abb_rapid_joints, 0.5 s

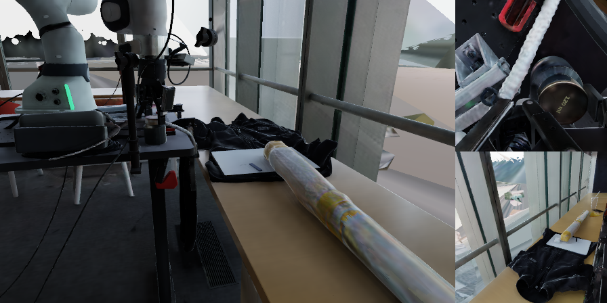R joints -35 4 -4 -168 5 173 99, 246 -208 169, 0 0 -100, 62 -79 0, 50. Camera 243 -1041 357, 23 92 -32, 97 -24 1
MoveAbsJ [-34.6,4.5,-3.9,-168.2,4.6,172.7,98.5], vmax, fine, tool0;
g_MoveTo 49.6;

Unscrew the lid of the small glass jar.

MoveAbsJ [-34.4,4.0,-3.9,-168.7,5.8,173.1,98.0], vmax, fine, tool0;
g_MoveTo 59.6;
